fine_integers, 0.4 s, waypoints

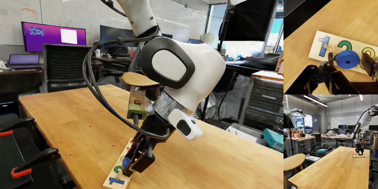R 361 -238 29, -37 33 -87, 67 75 -1, 49. Camera 124 -507 340, 67 68 -31, 73 -68 8
36068,-23839,2854,-9456,-24676,-2424,4917

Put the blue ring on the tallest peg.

36078,-23903,3324,-10340,-24953,-3045,4990
